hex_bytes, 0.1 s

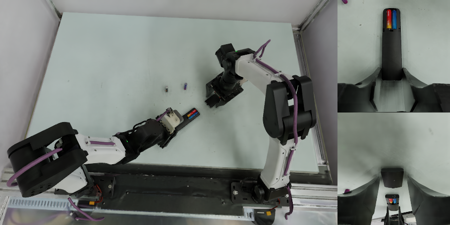R 194 808 374, -1 100 -1, 61 0 -80, 54. L 17 801 242, 66 54 52, 62 0 -79, 38. Camera 821, 1 93 36, 100 -1 0

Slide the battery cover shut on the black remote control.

800800800800800800695800800800800800800FFF
